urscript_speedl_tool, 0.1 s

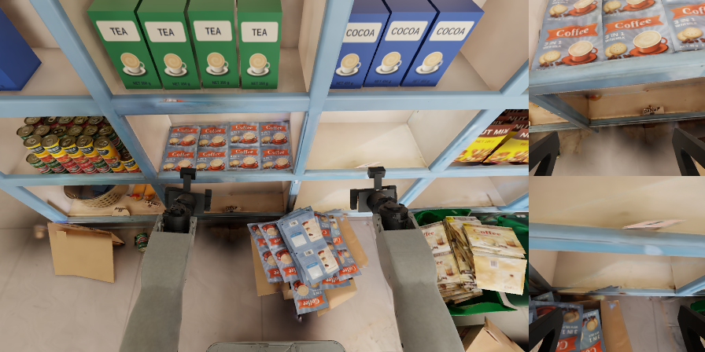R 348 736 435, 7 64 77, 99 -13 2, 89. L -224 738 429, -7 62 78, 99 14 -2, 89. Base. Camera 833, 1 83 56, 100 -2 0

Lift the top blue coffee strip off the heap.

speedl(in_tool([0.000, 0.000, 0.000, 0.00, 0.00, 0.00]), a=5) # right
rq_move(2) # right
speedl(in_tool([0.000, 0.000, 0.000, 0.00, 0.00, 0.00]), a=5) # left
rq_move(4) # left
set_base([0.043, -0.024, 0.00])
